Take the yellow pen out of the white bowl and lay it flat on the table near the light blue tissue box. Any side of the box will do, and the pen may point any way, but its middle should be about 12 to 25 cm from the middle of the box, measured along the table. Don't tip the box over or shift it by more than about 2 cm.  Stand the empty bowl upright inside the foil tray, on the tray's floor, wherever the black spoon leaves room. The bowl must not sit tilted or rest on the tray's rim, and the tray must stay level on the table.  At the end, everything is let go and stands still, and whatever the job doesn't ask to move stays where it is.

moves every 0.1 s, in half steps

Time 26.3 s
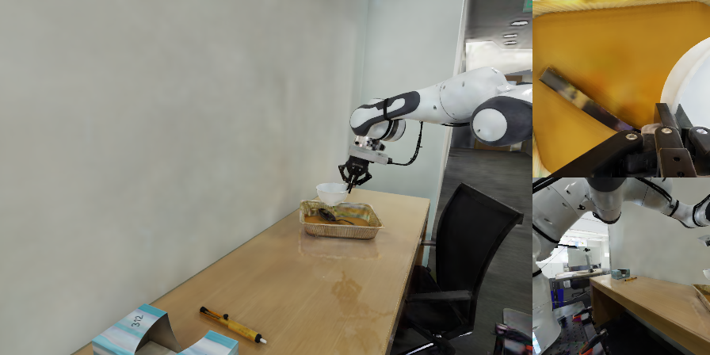C513 R578585542476597508405475520005e636507425

R472522500495496506495
R473522499495496506495
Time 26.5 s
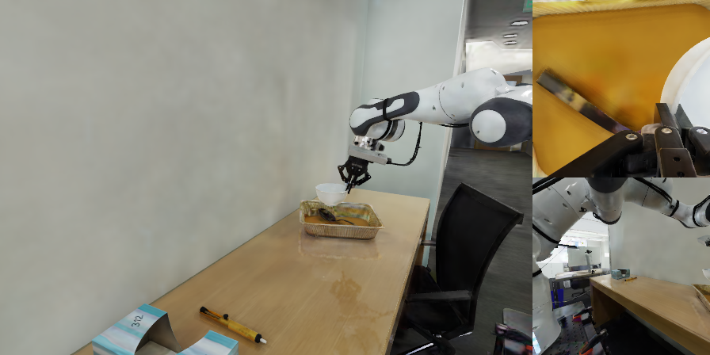C513 R577586542475597507405474520005e636508425

R478520503496498505495
R485514503
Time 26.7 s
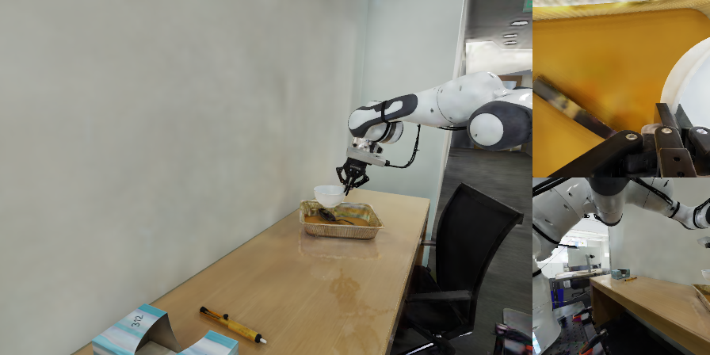C513 R576588542474596505406474520005e635510426

R492504504
R496498502
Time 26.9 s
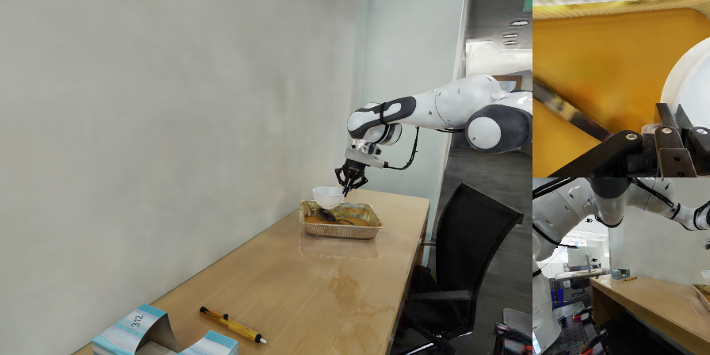C513 R575589542474596505406473520005e635511427

R500494500
R501494498
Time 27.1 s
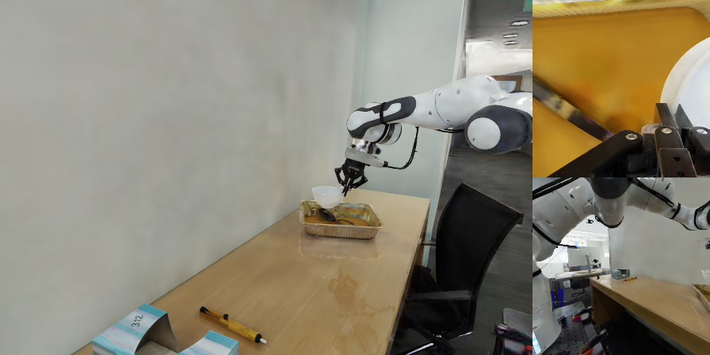C513 R575588543474596505406473520005e635511427

R502498497
R502500494
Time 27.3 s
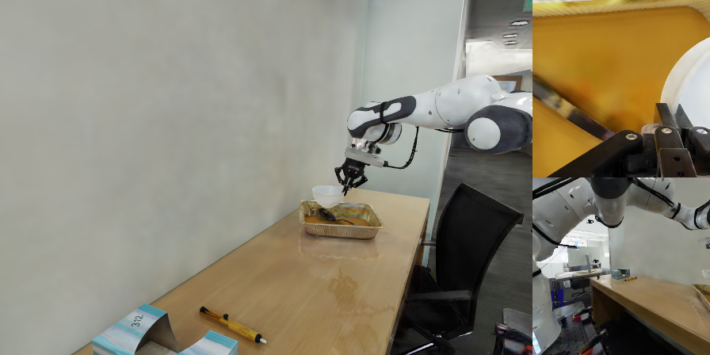C513 R575588543474596505406473520005e635511427

R502500494
R502500494
R502500494
R502500494
R502500494
R502500494
R501500496
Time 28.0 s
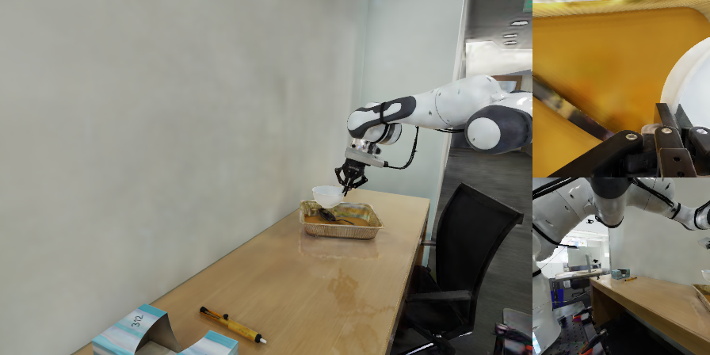C513 R575588542474596505406473519005e635511427

R501498496
R500496497
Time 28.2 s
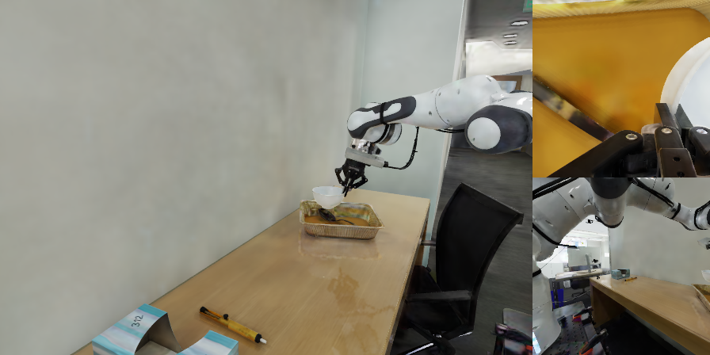C513 R575589542474596505406473519005e635511427

R500496497
R501496498
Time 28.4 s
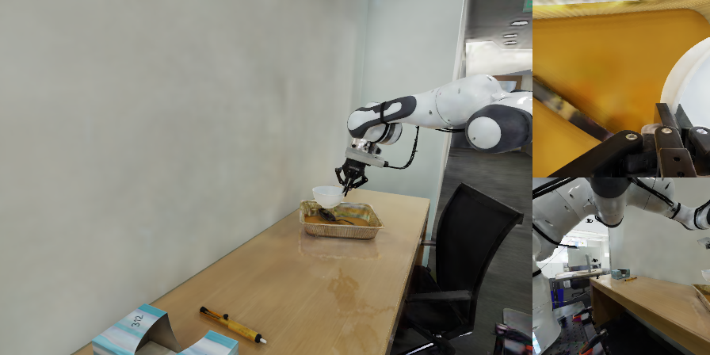C513 R575588542474596505406473519005e635511427

hold
hold
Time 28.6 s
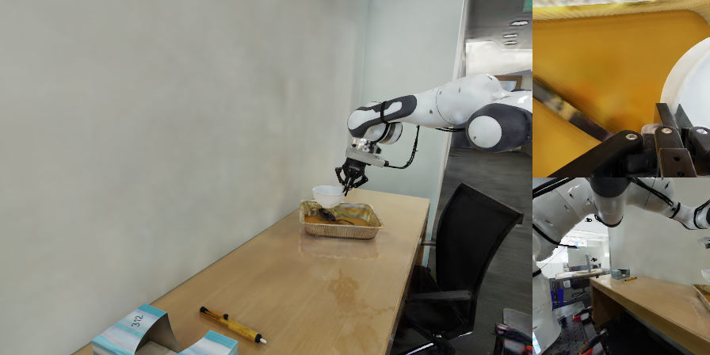C513 R575588542473596505406473519005e635510426

hold
hold
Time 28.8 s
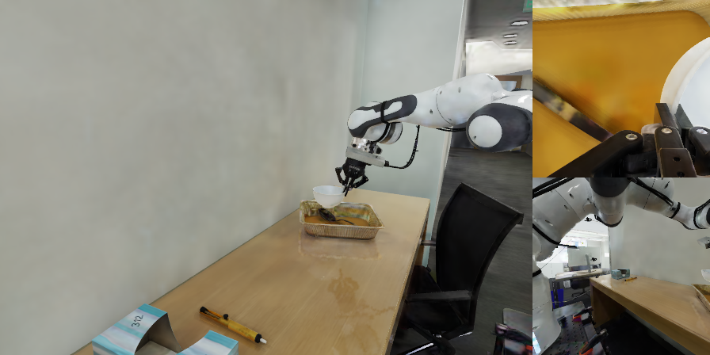C513 R575588542474596505406473520005e635510426

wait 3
R497520508502504501495
R494542511502510501495
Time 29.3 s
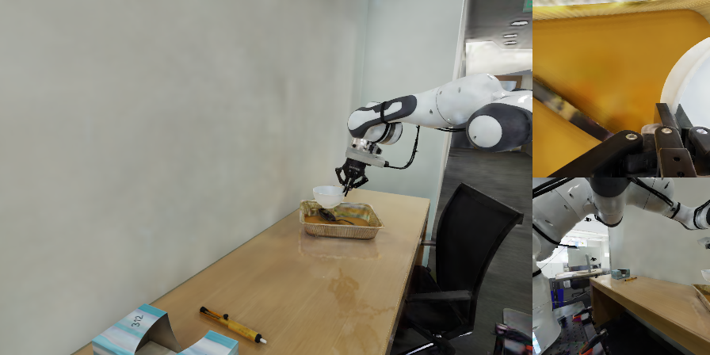C513 R575589542473596505406473520005e635510426

R493574512500516500495
R490600513500522500495
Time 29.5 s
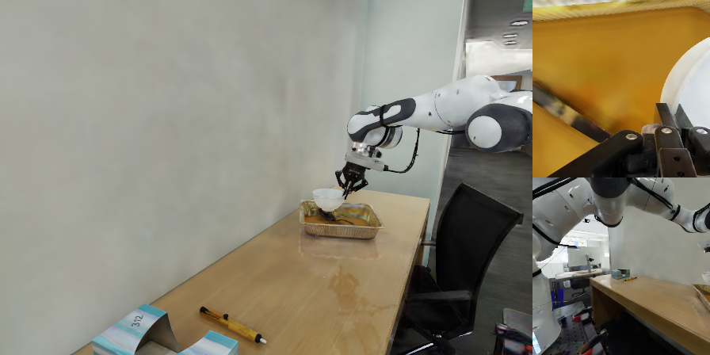C513 R575593542473596506406472522005e635511426

R490606513500518500495
R491602511500514500495
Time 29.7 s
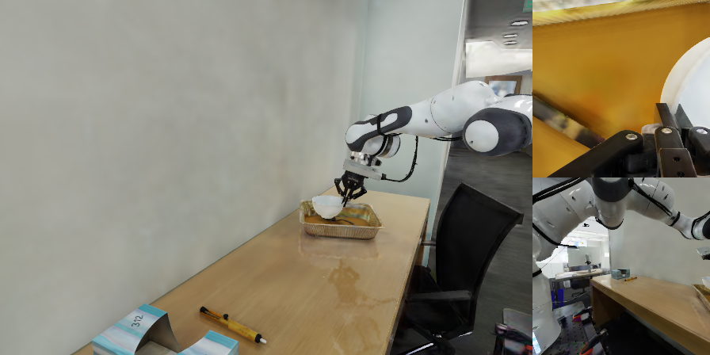C513 R575601542474596507407473526005e633513427

R493582509500508500495
R494562511500508500495
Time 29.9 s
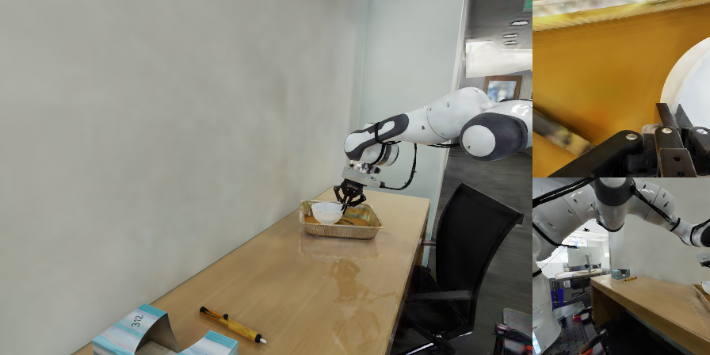C513 R575607542474596508407473527005e633515428

R494544511
R494532511
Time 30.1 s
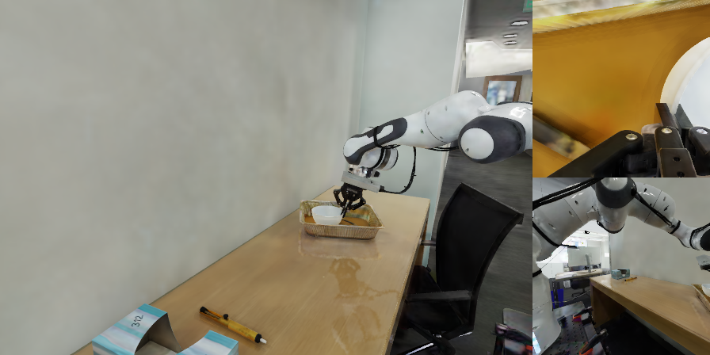C513 R575610542475596508408473527005e632517428

R493524509
R493520509
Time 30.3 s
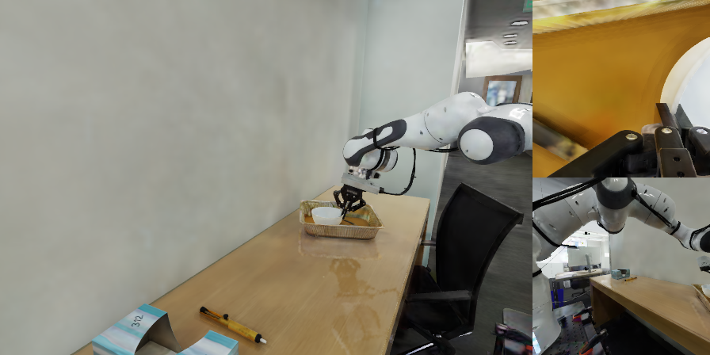C513 R575611542475596508408473527005e632517428

R493516509
R493512509
